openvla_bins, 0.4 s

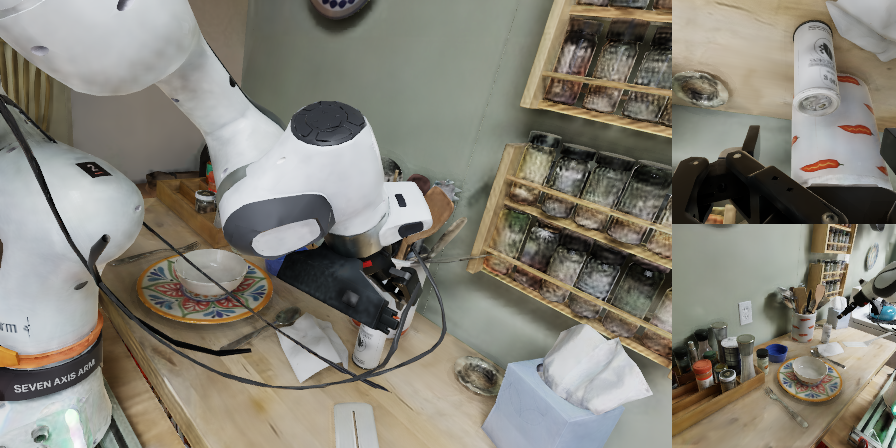R 62 106 665, 21 59 78, -81 -35 47, 88. Camera 513, 18 -91 -38

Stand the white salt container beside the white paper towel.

128 128 128 128 128 128 254
